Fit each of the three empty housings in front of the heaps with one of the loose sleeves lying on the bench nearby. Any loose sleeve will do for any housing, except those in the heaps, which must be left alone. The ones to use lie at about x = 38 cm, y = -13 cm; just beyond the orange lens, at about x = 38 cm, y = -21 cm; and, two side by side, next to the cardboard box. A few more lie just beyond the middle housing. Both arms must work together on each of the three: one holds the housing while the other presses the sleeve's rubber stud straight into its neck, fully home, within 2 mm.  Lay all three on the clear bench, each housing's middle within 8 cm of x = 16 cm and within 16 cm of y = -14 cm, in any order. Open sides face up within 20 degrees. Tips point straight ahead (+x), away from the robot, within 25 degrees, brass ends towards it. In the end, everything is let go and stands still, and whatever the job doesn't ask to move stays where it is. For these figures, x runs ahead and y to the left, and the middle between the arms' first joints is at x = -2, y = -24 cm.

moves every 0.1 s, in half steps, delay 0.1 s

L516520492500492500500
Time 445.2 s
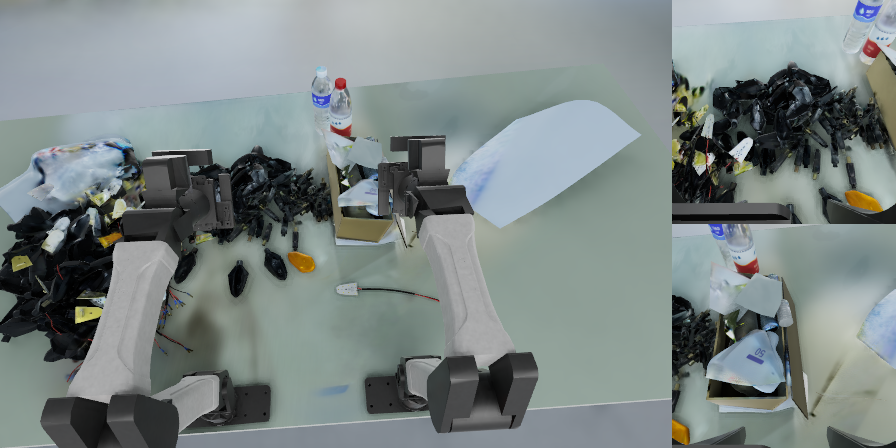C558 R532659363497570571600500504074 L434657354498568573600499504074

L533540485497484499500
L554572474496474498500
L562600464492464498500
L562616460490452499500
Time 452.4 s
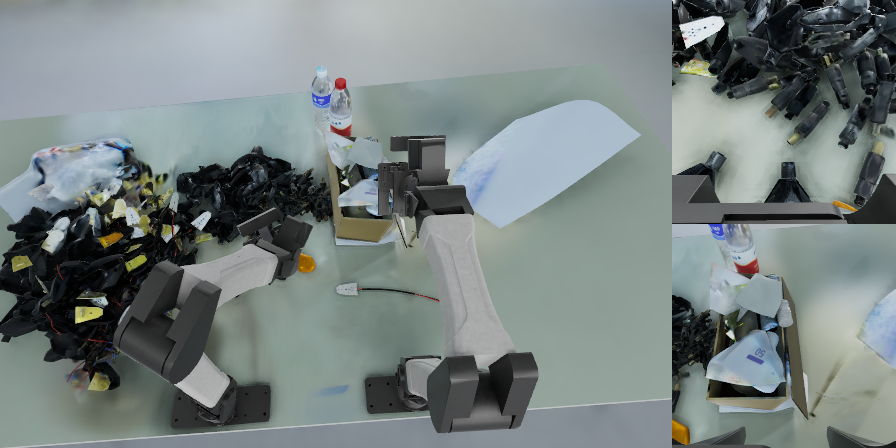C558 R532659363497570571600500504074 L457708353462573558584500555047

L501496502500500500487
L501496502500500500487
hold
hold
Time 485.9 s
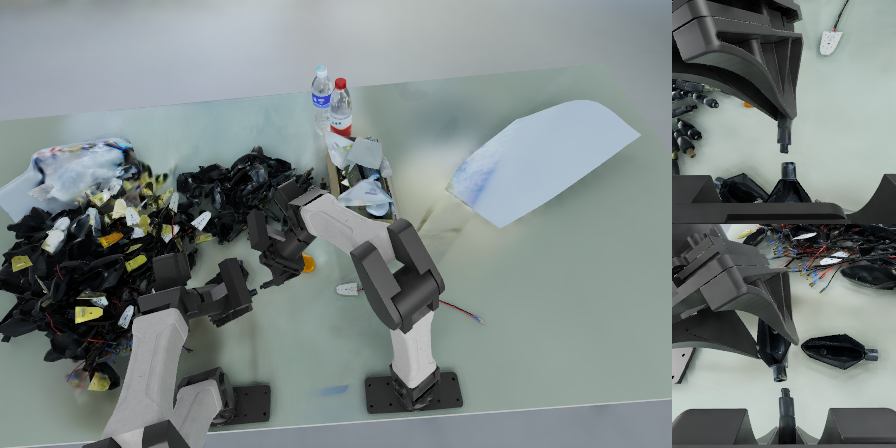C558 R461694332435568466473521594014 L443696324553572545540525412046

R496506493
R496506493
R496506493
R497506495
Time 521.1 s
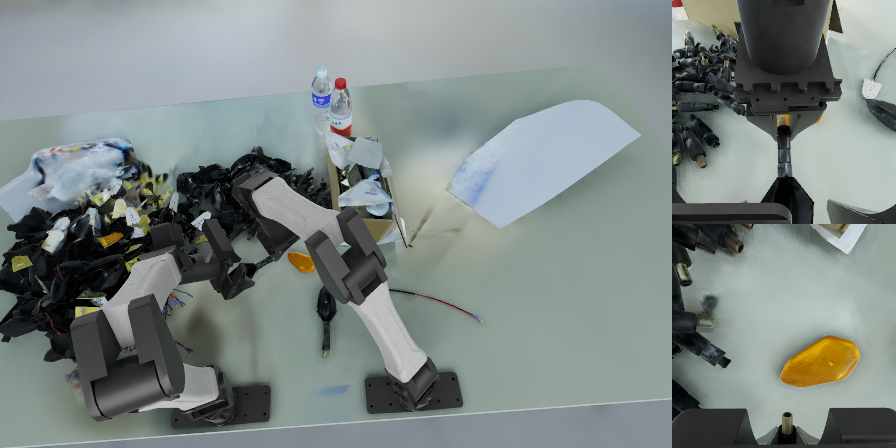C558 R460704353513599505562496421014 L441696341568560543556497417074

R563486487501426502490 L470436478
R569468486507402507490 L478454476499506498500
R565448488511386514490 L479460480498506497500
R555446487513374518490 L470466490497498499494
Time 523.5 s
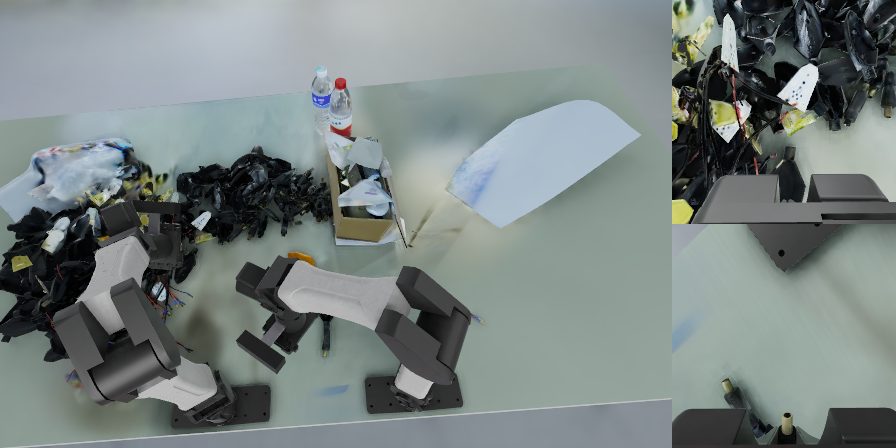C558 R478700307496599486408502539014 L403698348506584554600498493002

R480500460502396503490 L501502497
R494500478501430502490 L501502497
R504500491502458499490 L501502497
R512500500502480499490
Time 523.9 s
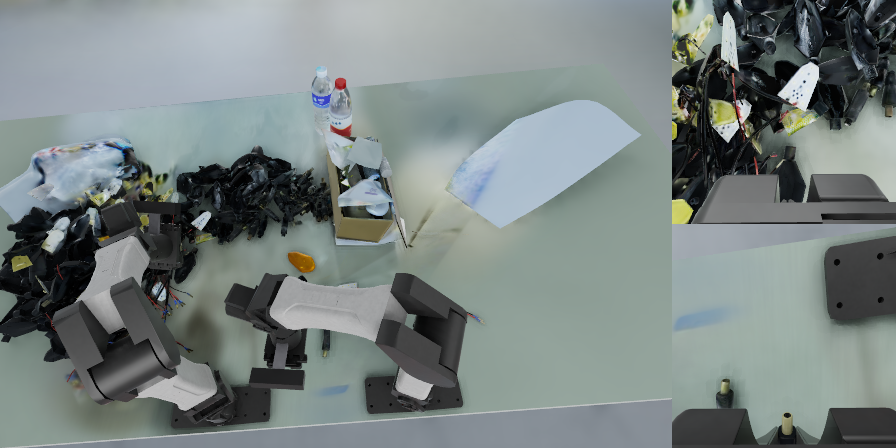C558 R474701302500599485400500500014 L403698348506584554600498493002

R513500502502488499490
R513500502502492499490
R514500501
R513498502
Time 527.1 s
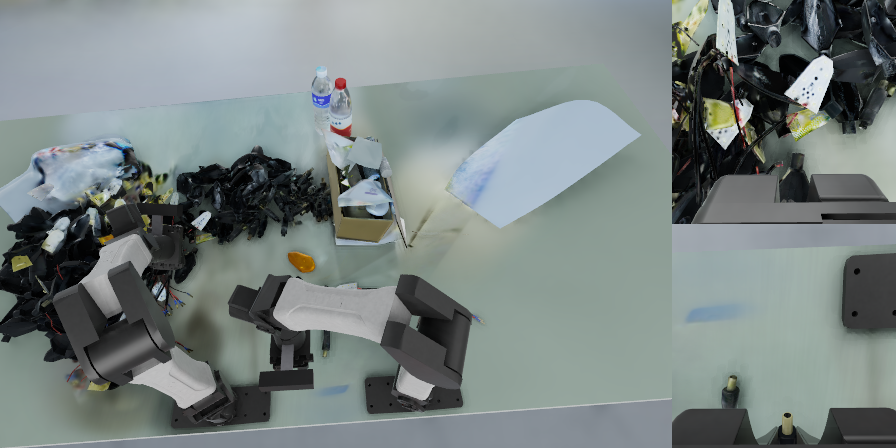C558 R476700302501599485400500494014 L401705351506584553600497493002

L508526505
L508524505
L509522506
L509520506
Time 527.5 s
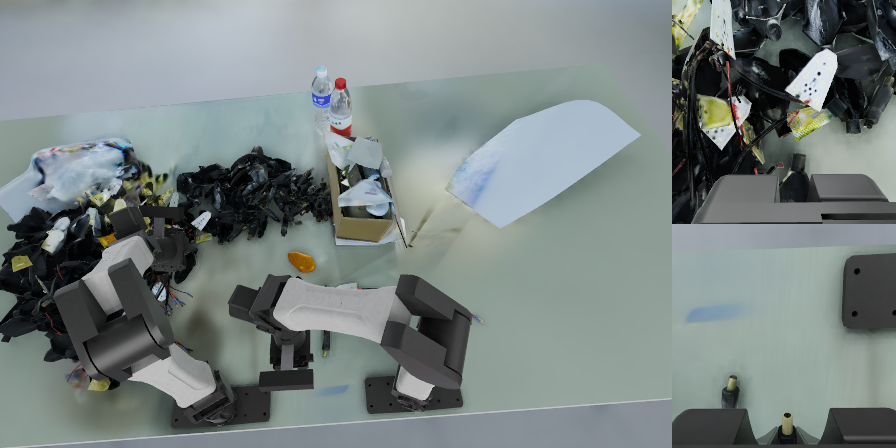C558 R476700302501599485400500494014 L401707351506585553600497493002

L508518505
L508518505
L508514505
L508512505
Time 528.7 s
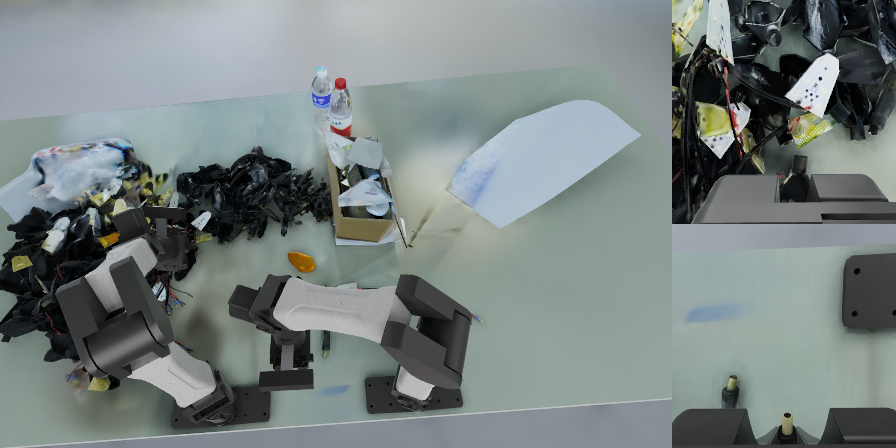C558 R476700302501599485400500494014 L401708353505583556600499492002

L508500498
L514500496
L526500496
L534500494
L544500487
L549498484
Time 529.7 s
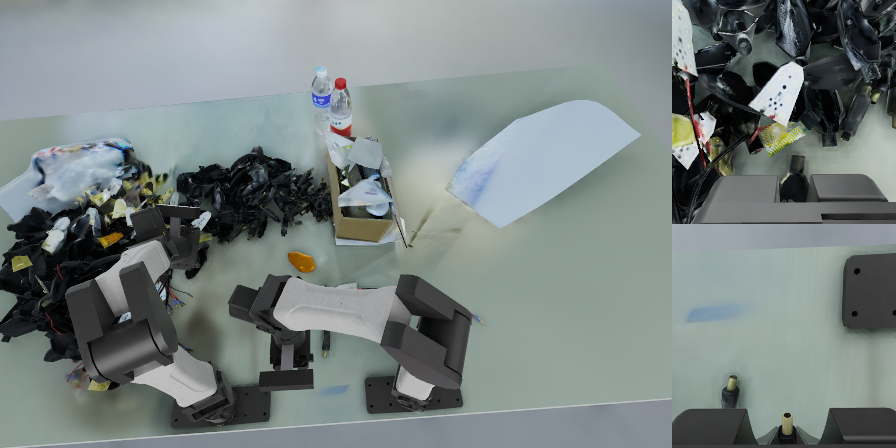C558 R476700302501599485400500494014 L409708354506582557600500491002

L526496482495496499500
L522496482496496498500
L522496482496494498500
L524496481496496498500
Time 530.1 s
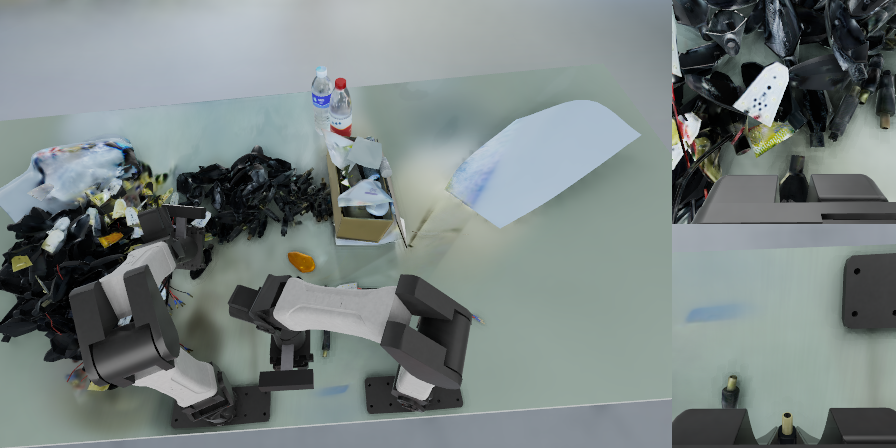C558 R476700302501599485400500494014 L412708354506582557600500491002

L523496484495496499500
L517496485495496499500
L509496485495496499500
L507494484
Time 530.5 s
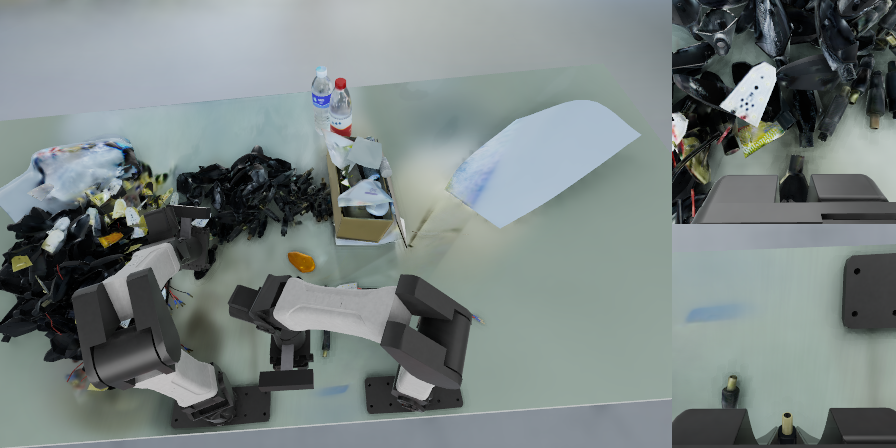C558 R476700302501599485400500494014 L415708353506582557600499491002

L504494484
L500500500500500500500
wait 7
L500492500
L499482503
L500470500
L499456498
L496444486503502501520
L493432481507502500520
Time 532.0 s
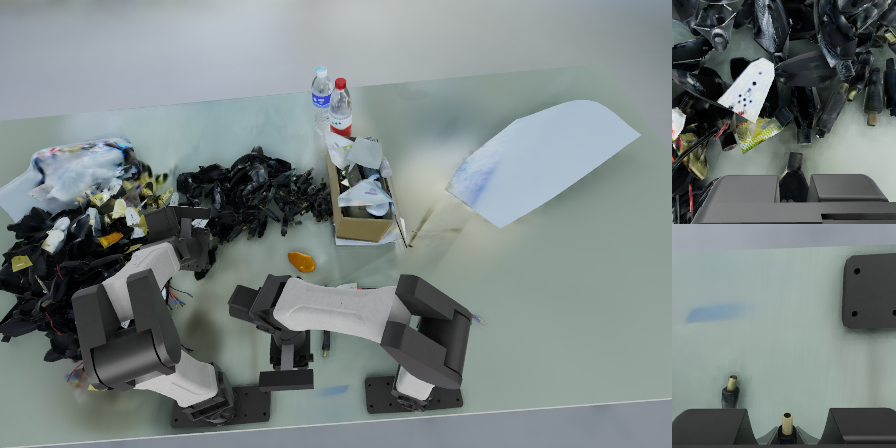C558 R476700302501599485400500494014 L415707351507584554600498491011

L487430468518508498538
L488438453524512497530
L492458444527516495540
L502476442524522493540
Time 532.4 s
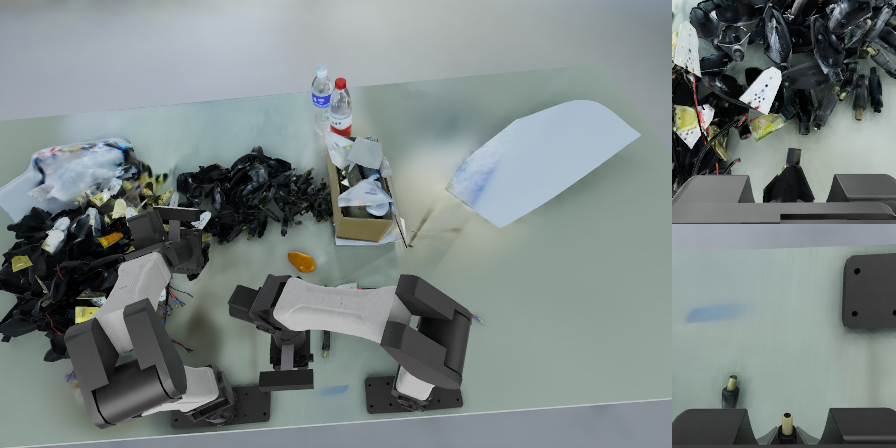C558 R476700302501599485400500494014 L413699347506578562600499491021

L509484469517520494540
L510484489512518497540
L509482504511514498540
L507484503509510499540
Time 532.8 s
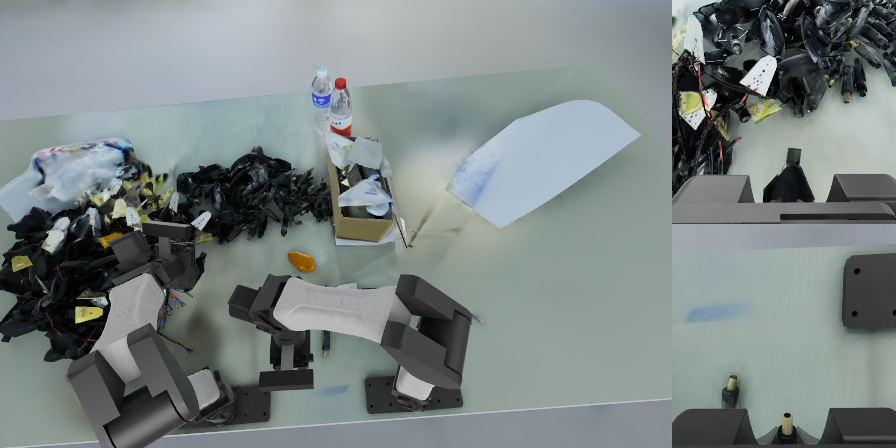C558 R476700302501599485400500494014 L413699341512574566599497485021

L505484501507508500540
L503486501505506501540
L501488502504504500540
L500492500502502499540
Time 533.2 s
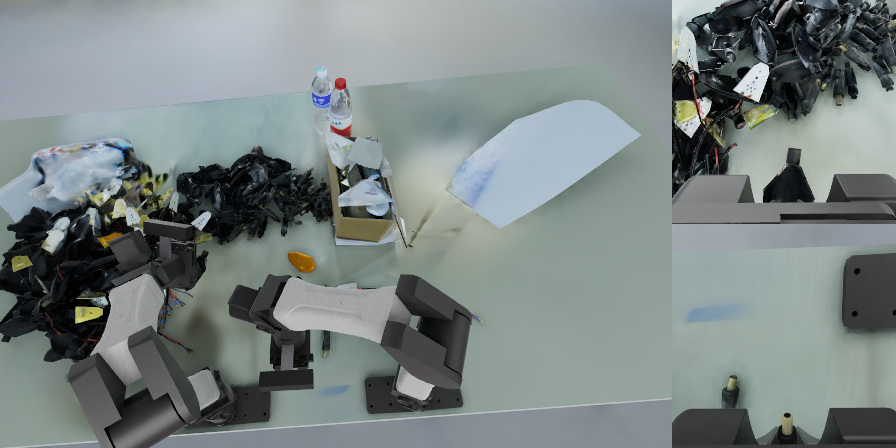C558 R476700302501599485400500494014 L414697342514572568598498482021

L499496498500500500540
L499496498500500500540
L498496501500498500540
L497496502500498500540
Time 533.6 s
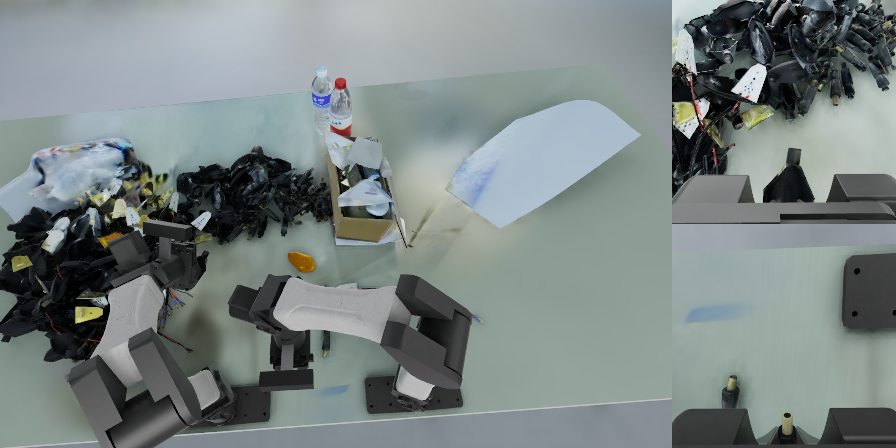C558 R476700302501599485400500494014 L414697341515572567598497481021

L497496502500498500540
L497496502500498500540
L497496502501498502540
L496496505501498502540
L496496505501498502540
L496496505501500502540
L496496505501500502540
L496496505501500502540
L496496505501500502540
L498498504501500502540
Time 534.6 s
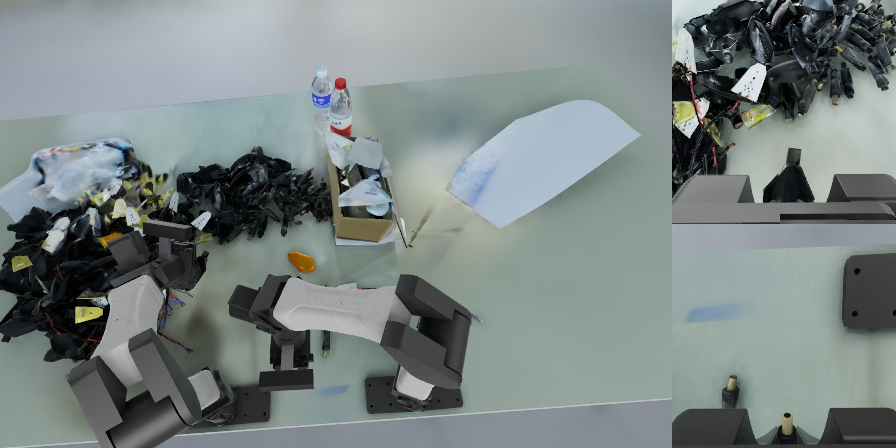C558 R476701302501599485400500494014 L414697341515572567598497481021

L498500501500500500540
L498500501500500500540
L498500501500500500540
L502506503498498501540
L504510507496496500540
L505514509491494501540
L507518512491494501540
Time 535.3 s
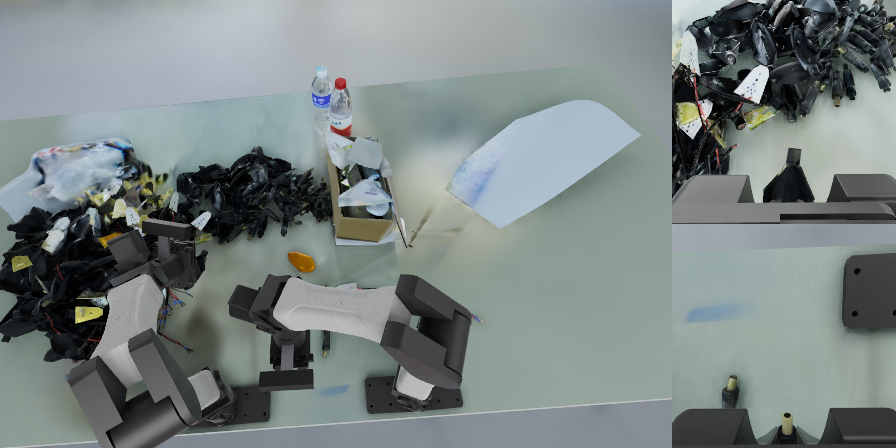C558 R476701302501599485400500494014 L414697341514573567598498482021

L507522515489492502540
L506522513489492502540
L501516513494492501540
L499514514494492501540
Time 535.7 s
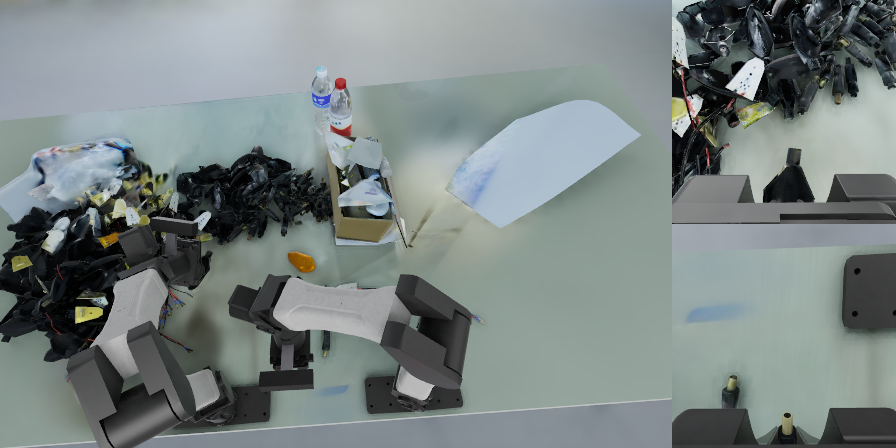C558 R476701302501599485400500494014 L416699342513577563599497484021

L499516514494492501540
L502518515494492501540
L501520513495494503540
L501522513497494502540
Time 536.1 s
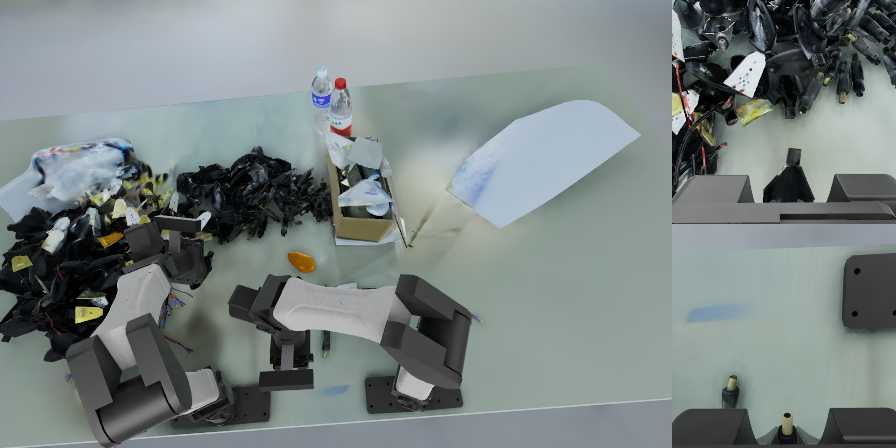C558 R476701302501599485400500494014 L416701343511579560599496487021

L498520513499496503540
L498520513499496503540
L499522510501498502540
L501526506501498502540
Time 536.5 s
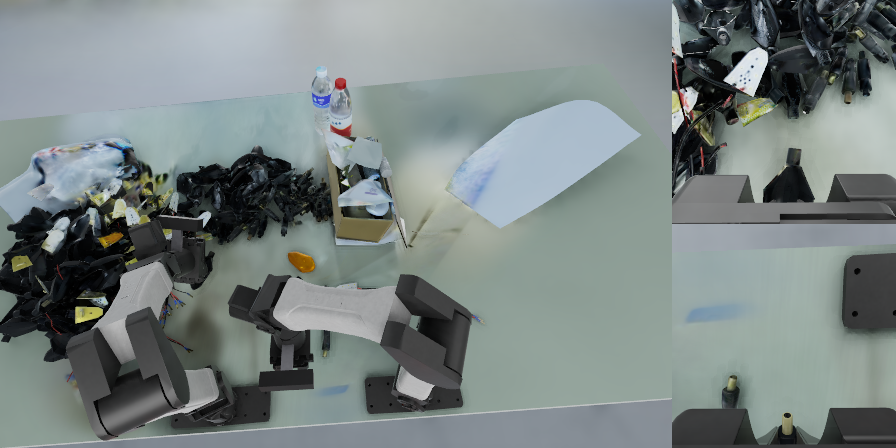C558 R476701302501599485400500494014 L416703344509580560599497489021

L502530503500498500540
L504532500498498501540
L509538495497500499540
L510540489495500499540
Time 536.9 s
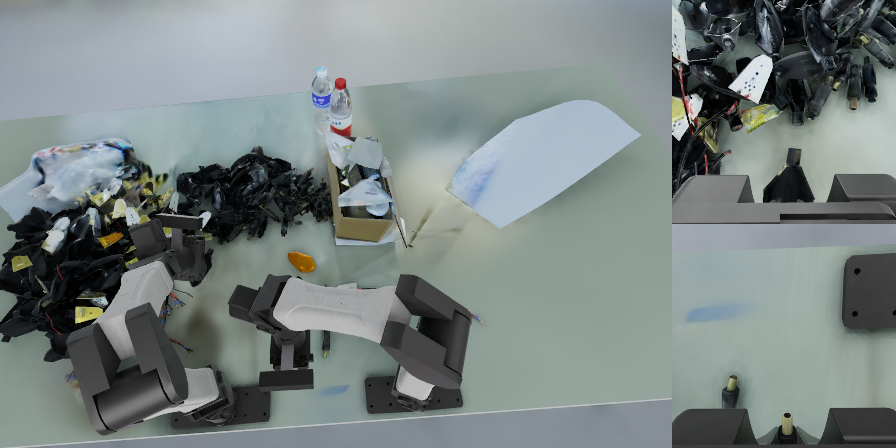C558 R476701302501599485400500494014 L415703346508578561599499489021

L510540489495500499540
L509538492495500499540
L508536490496500498540
L510536489496500498540
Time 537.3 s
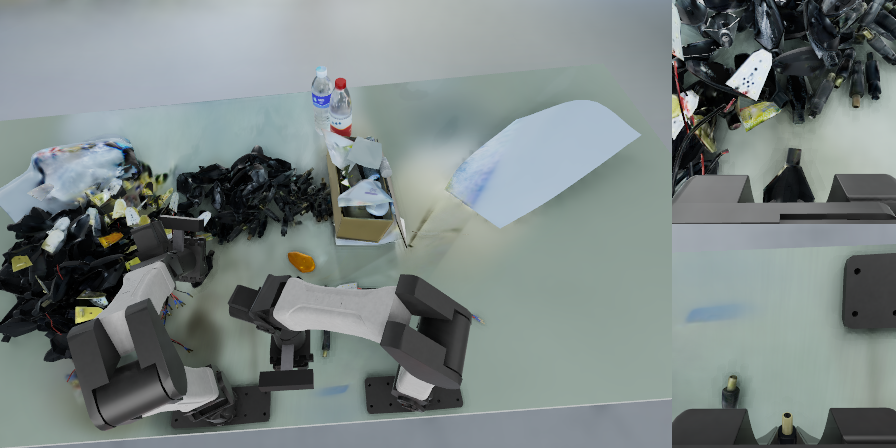C558 R476701302501599485400500494014 L415705346508579561599498489021

L510536489496500498540
L510534489495500499540
L510532489495500499540
L510528489496500498540
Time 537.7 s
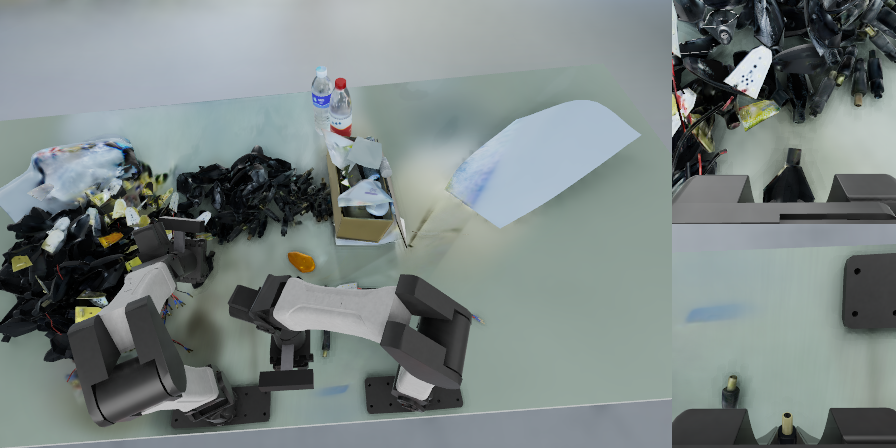C558 R476701302501599485400500494014 L415706346508579561599498489021

L510528489496500498540
L512528488495500499540
L511528487495500499540
L509524488495500499540
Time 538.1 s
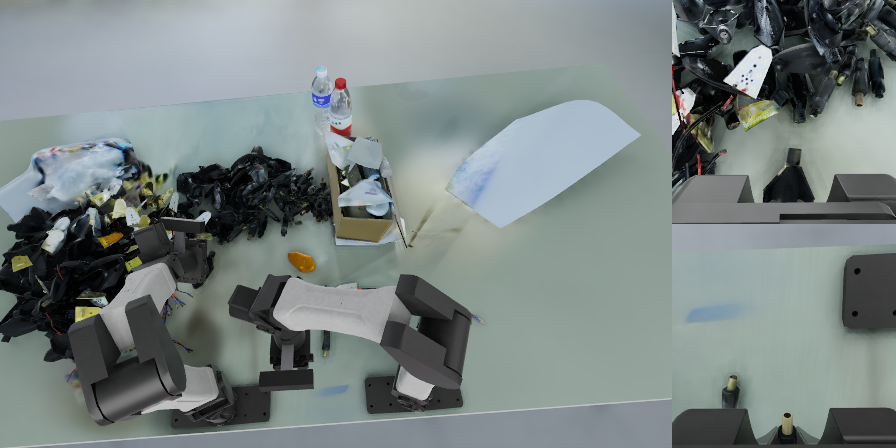C558 R476701302501599485400500494014 L415707346508578562599499489021

L508522486493498497540
L500500500500500500540
L500500500500500500540
L500500500500500500540
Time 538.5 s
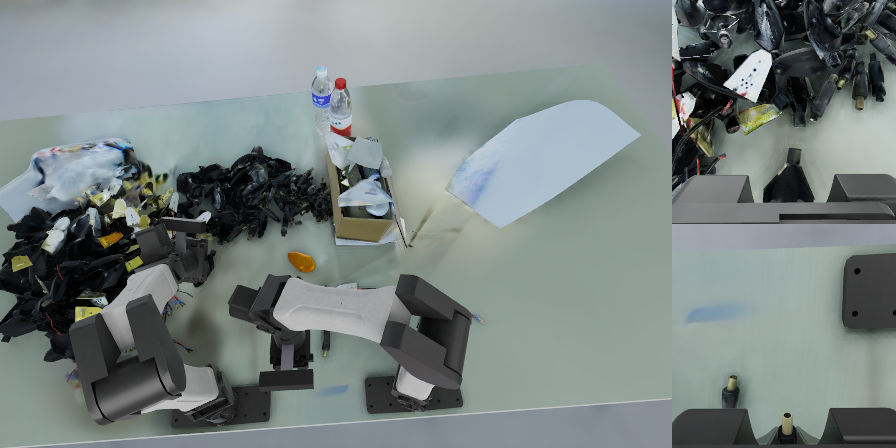C558 R476701302501599485400500494014 L415707347507577563599499489021

L500500500500500500540
L499500498500500500494
L499500498498500501494
L501500497498500501495
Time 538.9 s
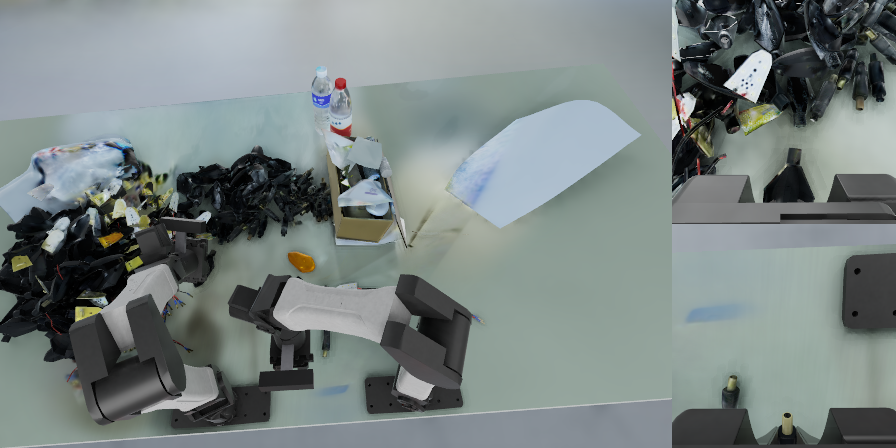C558 R476701302501599485400500494014 L415707347507577563599500489016

hold
hold
hold
L500500500
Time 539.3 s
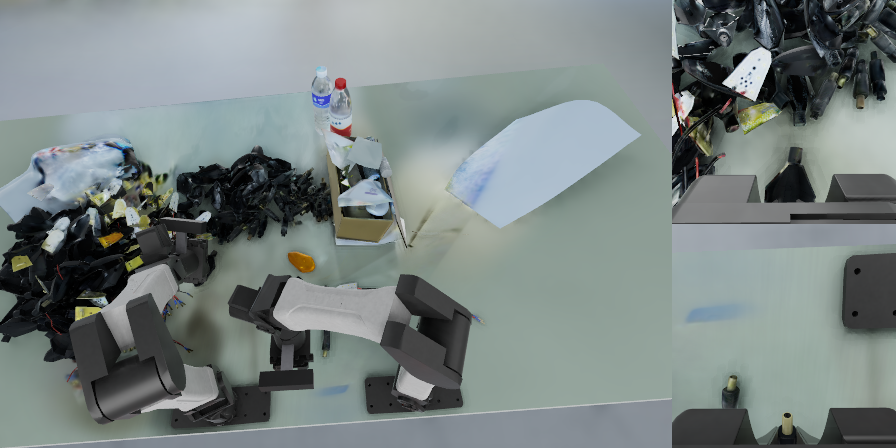C558 R476701302501599485400500494014 L415707347507577563599500489016

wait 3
L500500500500500500492
L500498500500500500492
L500492500
L500486500500500500505
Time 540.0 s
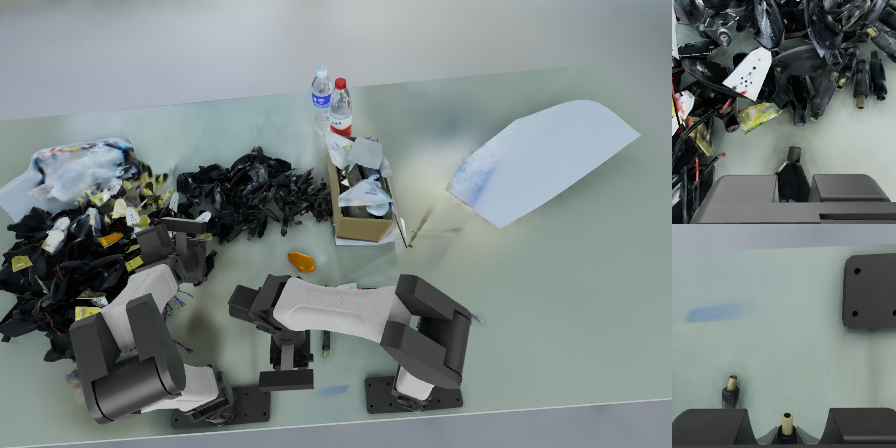C558 R476701302501599485400500494014 L415707347507577563599500489007

L500474500
L500500500
L500500500500500500500
L498498504
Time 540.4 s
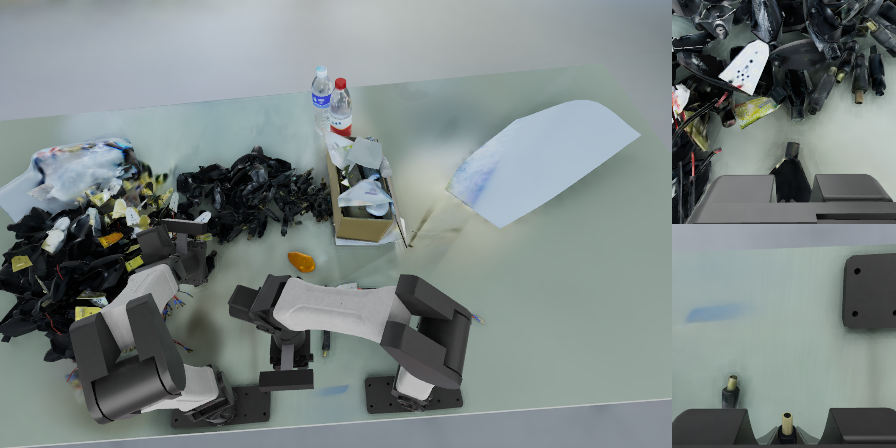C558 R476701302501599485400500494014 L415708346508579561599499489004

L498496504
L498488504
L498480504
L498466504
L498452504
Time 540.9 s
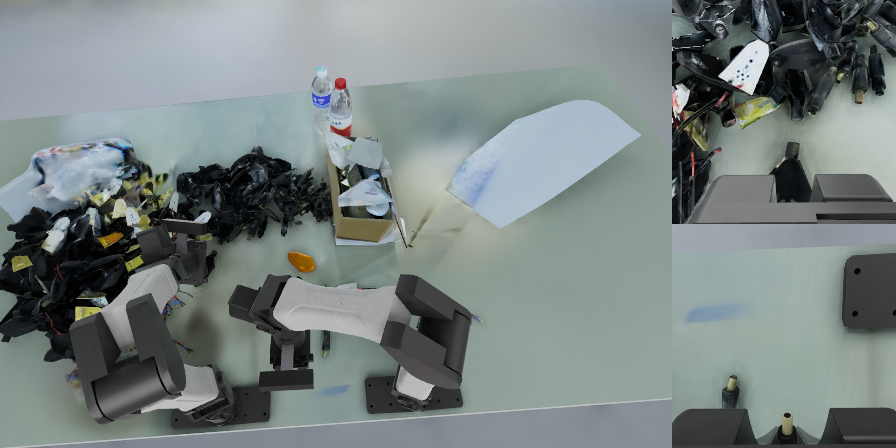C558 R476701302501599485400500494014 L416708345508579561599498489004

L497440507
L493430511507502503500
L491434508508504502500
L491442501508506502500
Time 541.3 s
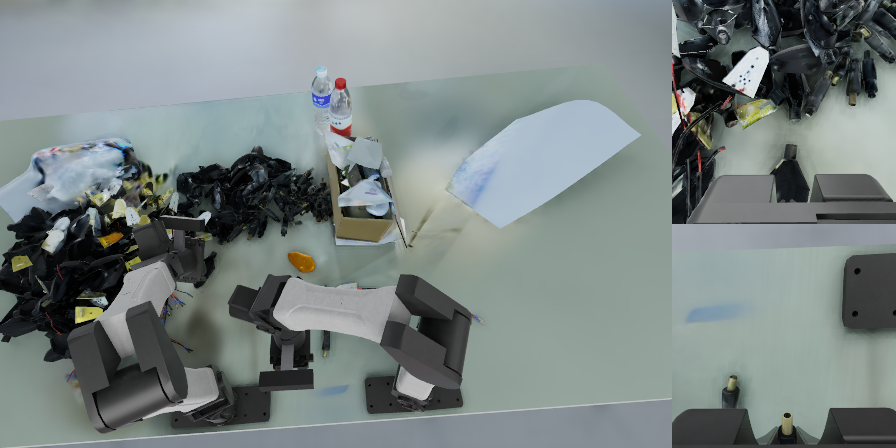C558 R476701302501599485400500494014 L415703345508579560599498489004

L489454490509510499500
L489460486511514498500
L486464485515518498511
L489466486517522497511
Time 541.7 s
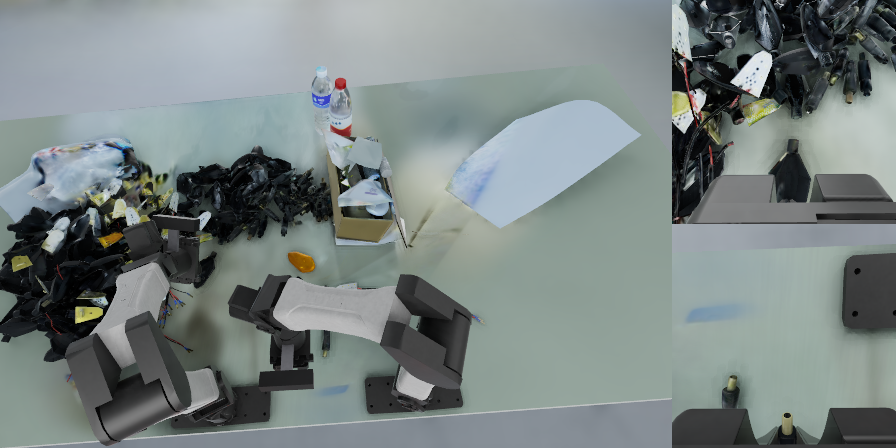C558 R476701302501599485400500494014 L413700342510579561599498487009

L493472485517524497531
L498478482514524496523
L504482484514522496539
L507482484512520497522
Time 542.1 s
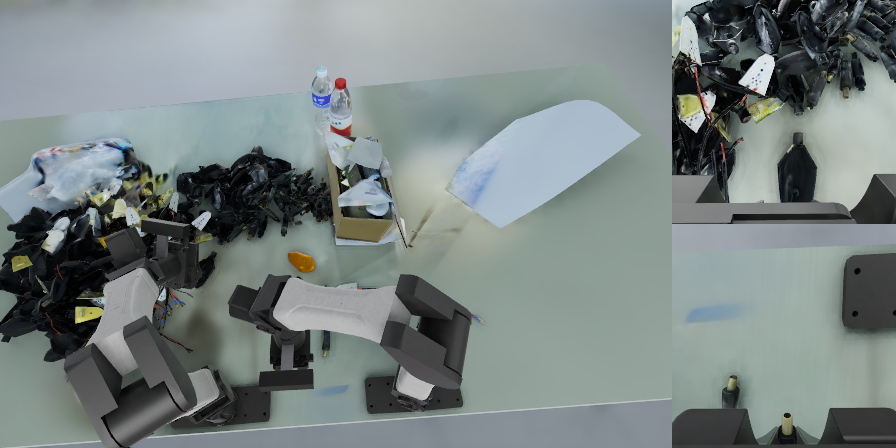C558 R476701302501599485400500494014 L411698340515575564598498480050

L509484488510516496514
L509486492508512498500
L510486496508510498500
L508486498508506498500
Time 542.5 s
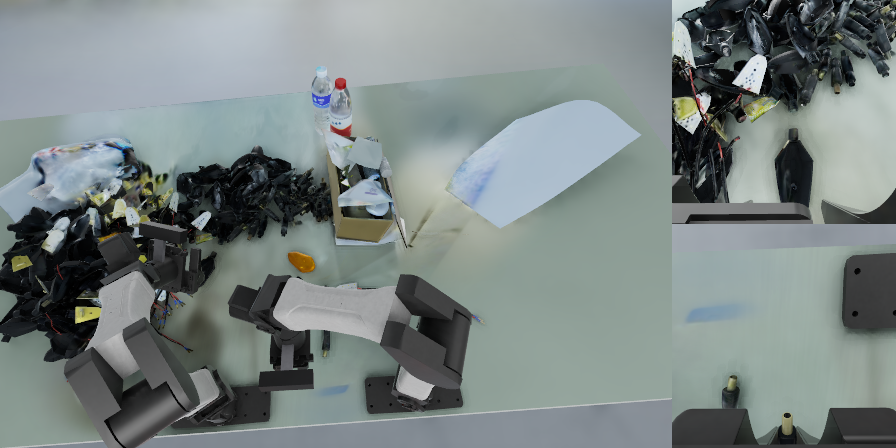C558 R476701302501599485400500494014 L411698339518574564597498475063

L505486497506506499500
L505486497506504499500
L503488498506504499500
L502492499
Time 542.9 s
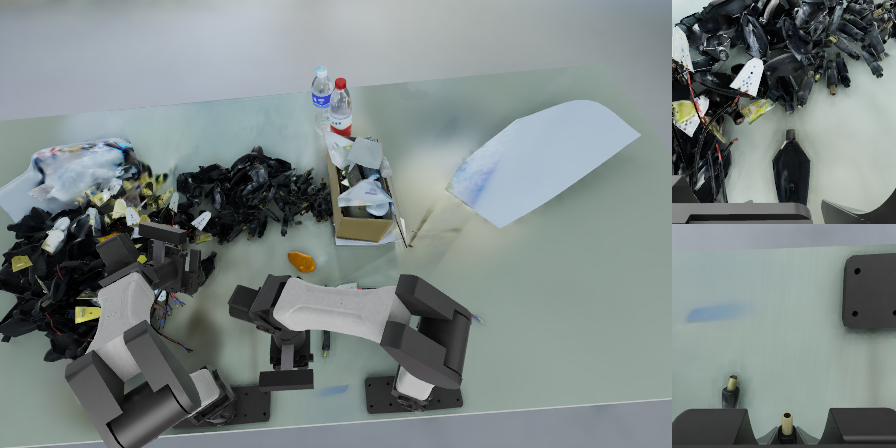C558 R476701302501599485400500494014 L411697339520573566596498473063

hold
hold
hold
hold
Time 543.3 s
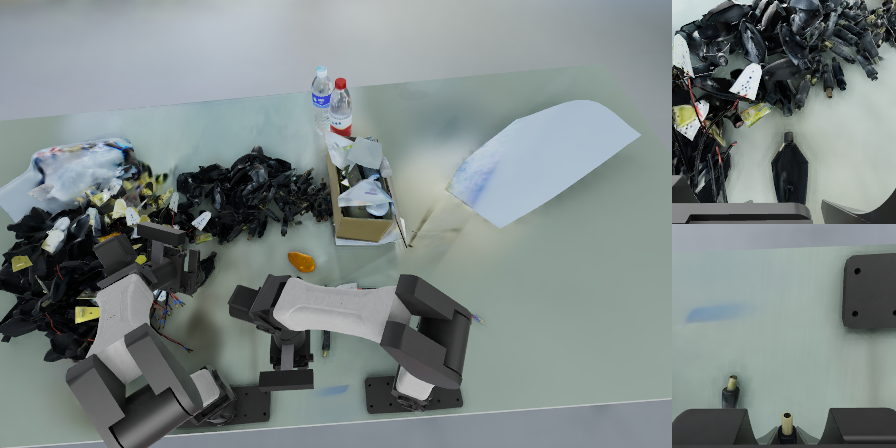C558 R476701302501599485400500494014 L412696339521572566596497472063

hold
R500508500 L506510517497498499500
R500514500 L513520537497496499500
R502524499 L515530552496494500500
R502530499 L510534559497490502500
R496530500 L499530557499488505500
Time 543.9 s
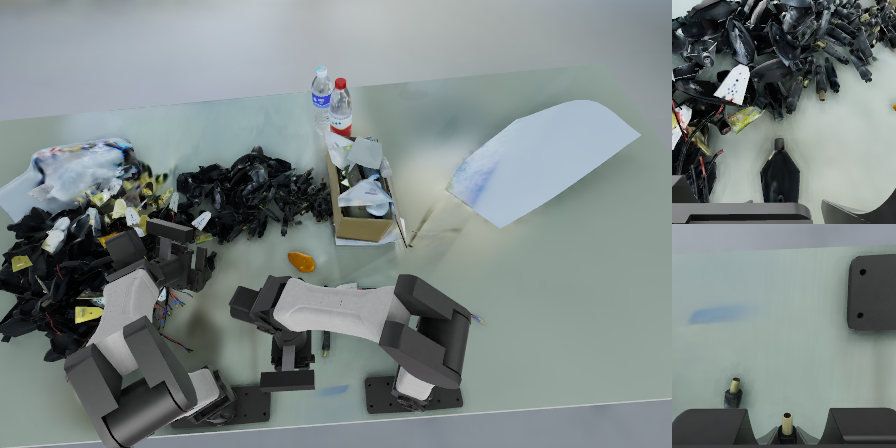C558 R477703301504599484400503494014 L416700342525573563595494470063

R489522505 L488516545501486506500
R483520506504500507490 L485516540504488507500
R483522506504500507490 L484518535504488507500
R484524505503500505490 L488522533504492507500
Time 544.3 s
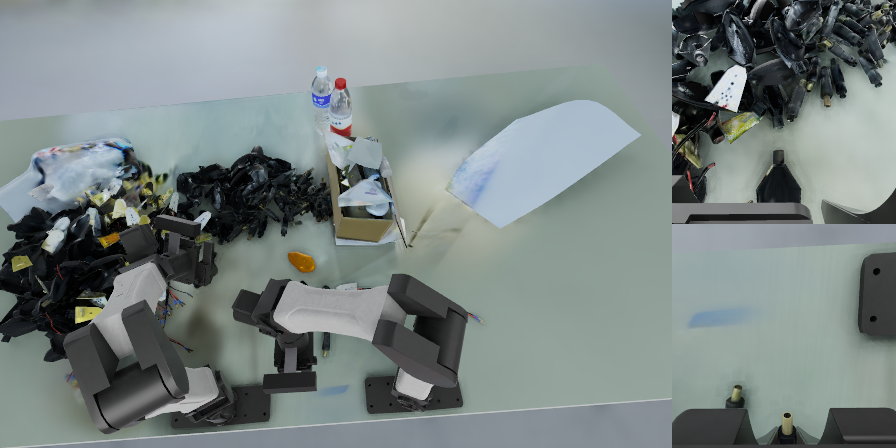C558 R478705301504599484400503494014 L416702346522574564596494473063

R486520504503500505490 L491520527503492505500
R486518504503500505490 L490520522503492505500
R487516506504500507490 L489518521503494505500
R489518505503500505490 L491522520500494504500
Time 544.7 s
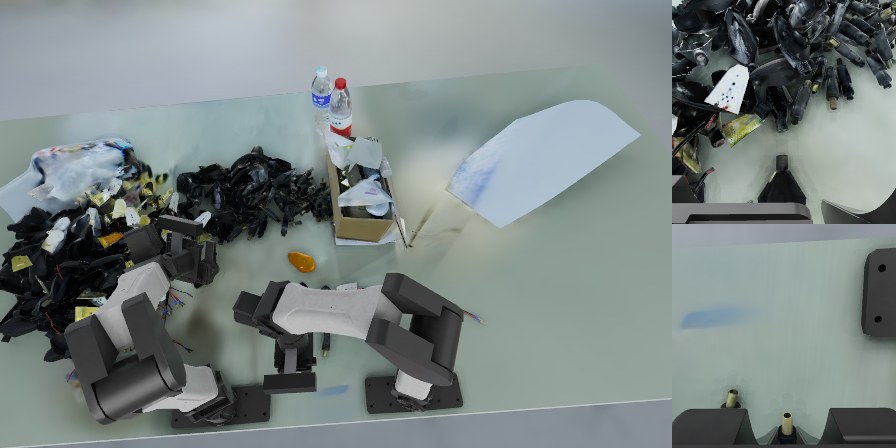C558 R477707301504599484400503494014 L417705347522573565596495474063

R489518505503500505490 L491520520500494504500
R487516506503500505490 L492520517501494506500
R486512504504500507490 L492514517503494505500
R487508506504500507490 L492512517503494505500
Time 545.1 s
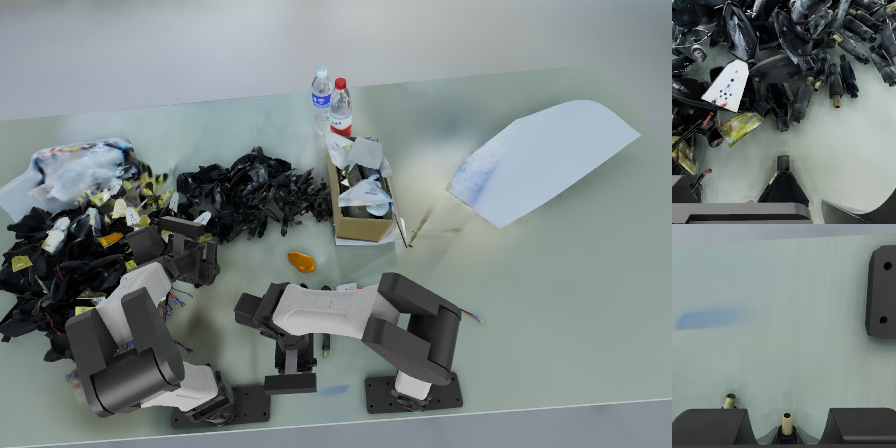C558 R477709301504599484400503494014 L417707347521574564596495474063

R489508505503500505490 L490508518502494503500
R489506505503500505490 L492506517500494504500
R489506505503500505490 L492506514500496504500
R490504504 L492506514500496504500
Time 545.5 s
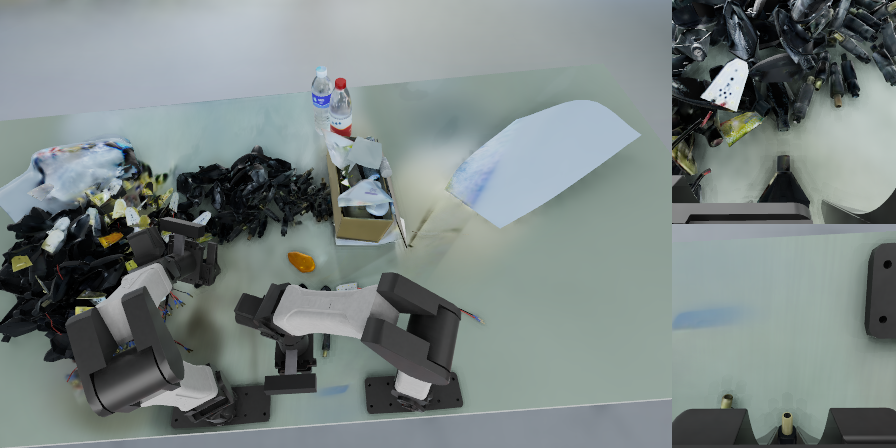C558 R477709301503599484400502494014 L416707348521573565596495474063

R494504501 L492504514
R497502502 L493500511
L495496510
L495494508
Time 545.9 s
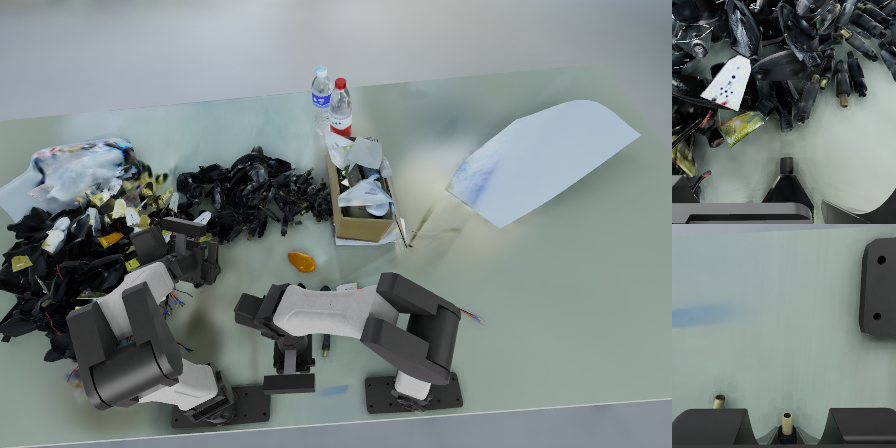C558 R476710302501599485400500495014 L416709349519574565597496476063

L497496507
L498496504
L499496503
L499494503
L499494503
L499496503
L499496503
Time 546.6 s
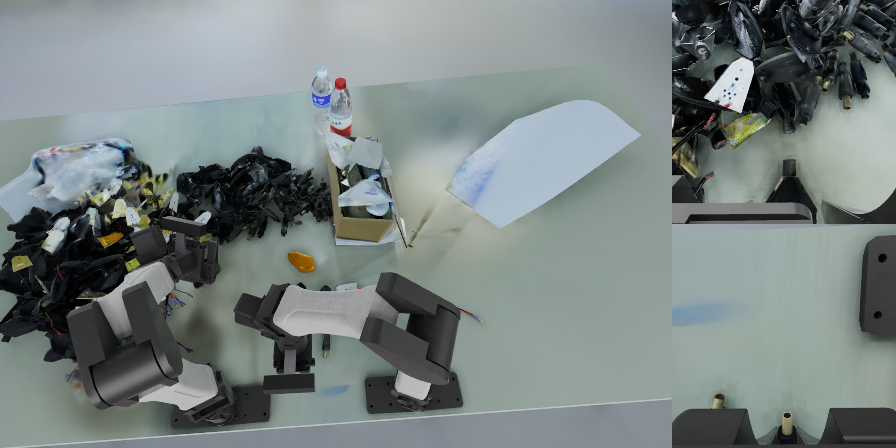C558 R476710302501599485400501495014 L416708349518574565597497476063

hold
hold
hold
hold
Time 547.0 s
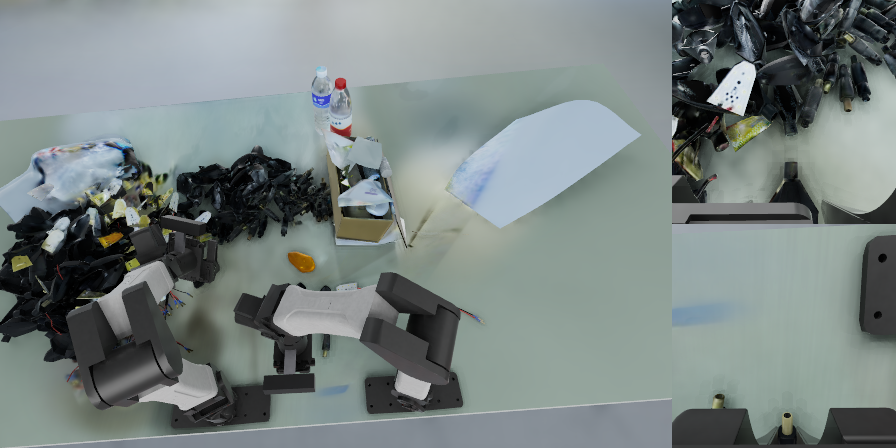C558 R476710302501599485400501495014 L415708350518574565597497476063

hold
R502500499500500500514 L502500499500500500490
R502500499500500500508 L502500499500500500490
R502500499500500500508
L502500499500500500505
hold
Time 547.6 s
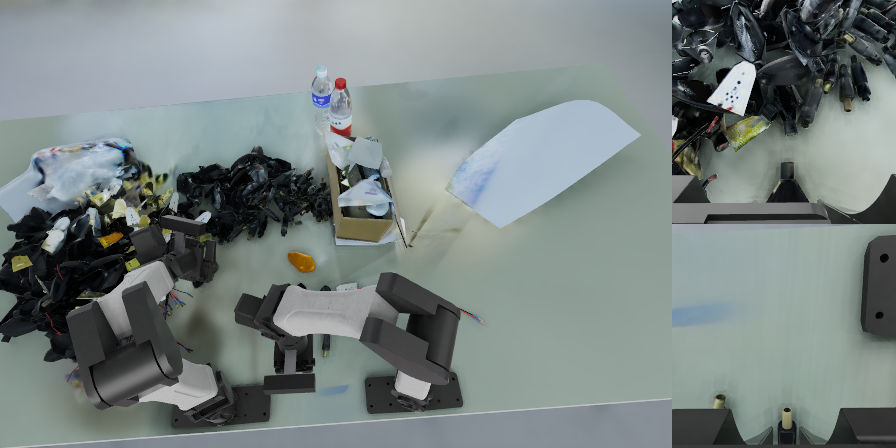C558 R476710302502599485400501495022 L415708350518574565597497476053

hold
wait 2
L501500497500500500495
L501500497500500500495
L501500497500500500492
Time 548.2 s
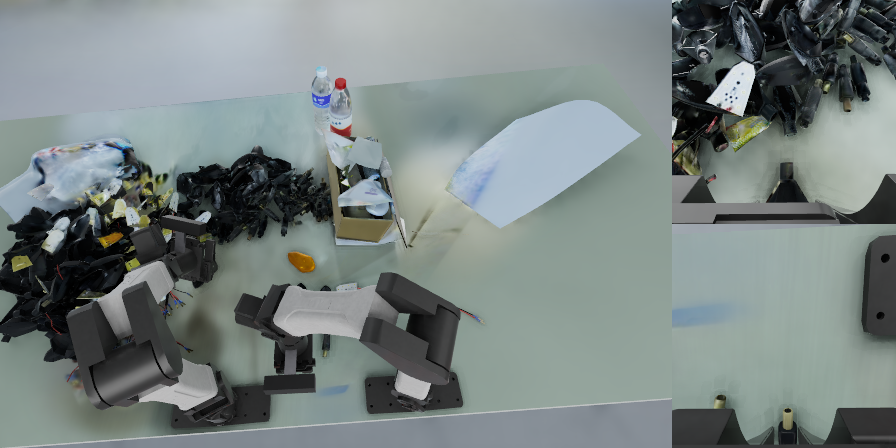C558 R476710302502599485400501495022 L415708350518574565597497476046

hold
hold
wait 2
R500486500 L501500497499500498491
R500474500 L501500497499500498491
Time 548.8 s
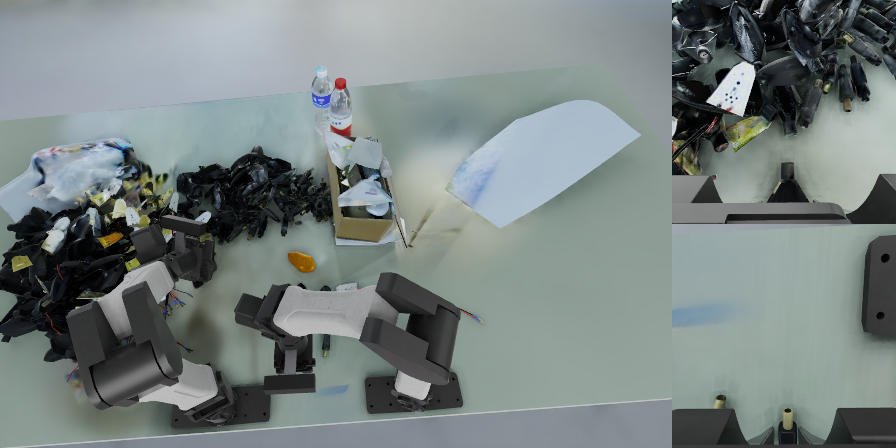C558 R476710302502599485400501495022 L415708350518574565597497476045

R501456502498504501500 L501500497500500500486
R500438504499506503500 L501500497499500498487
R509428518494524506500 L500486496500500500474
R522430529491540508500 L500472493500500500475
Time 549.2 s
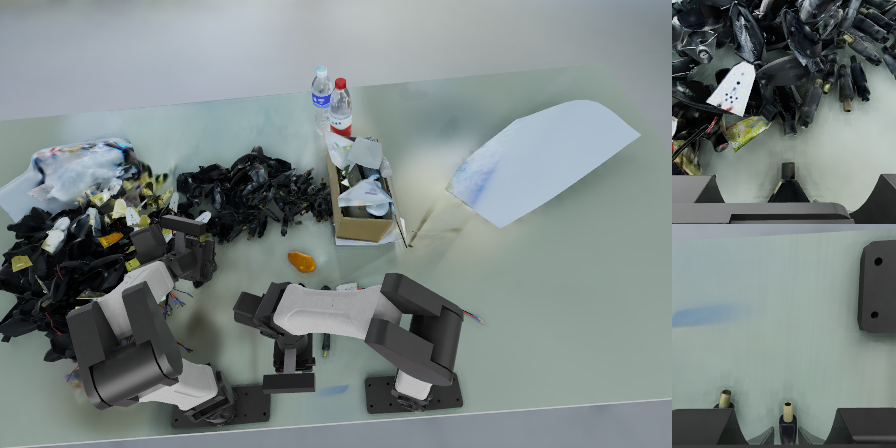C558 R476705303500599486400500497022 L415708350518574565597497476044

R544444548484568512495 L510458482501512502460
R556454553477588516495 L519448474503522505460
R552460558476602522500 L542448458505546511460
R548466555476606526500 L563454445508566516490
